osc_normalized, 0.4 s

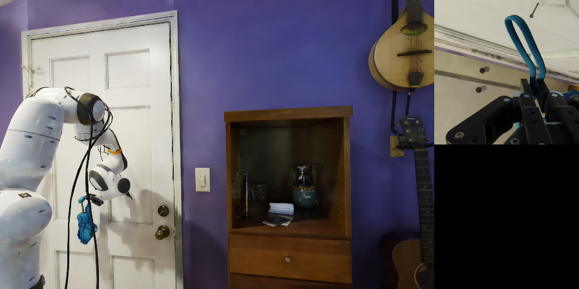R 414 489 -377, 0 96 -27, 34 -25 -90, 13. Camera -155 -722 -97, 84 55 -1, 55 -84 -2

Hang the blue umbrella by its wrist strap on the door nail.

[0.003, 0.000, 0.000, 0.000, 0.000, 0.000, 1.00]
